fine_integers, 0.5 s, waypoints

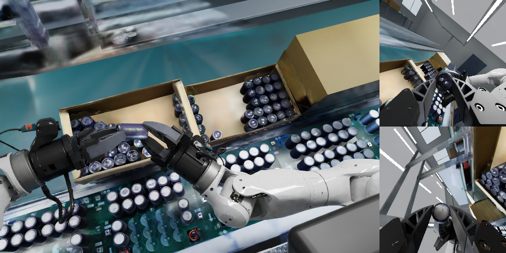R 351 156 356, 76 60 24, -7 45 -89, 35. L 354 201 375, 22 -97 -14, -73 -26 64, 35. Camera 98 129 834, 44 -14 -89, -31 -95 0
35133,15573,35592,-10639,8160,-4232,3473,35443,20118,37544,16880,-5692,8062,3478

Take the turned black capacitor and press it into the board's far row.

35123,15593,35562,-10641,8168,-4221,0,35432,20104,37540,16885,-5691,8048,5224
